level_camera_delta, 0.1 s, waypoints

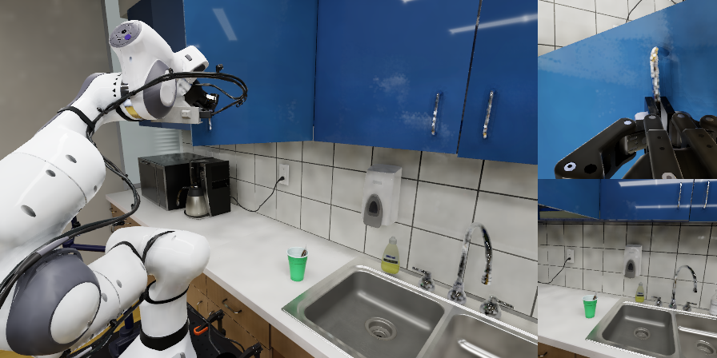R -178 -3 870, 25 41 88, -96 -1 28, 8. Camera 675, 0 23 97, 100 0 0

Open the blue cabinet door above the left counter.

R502498499498497500492
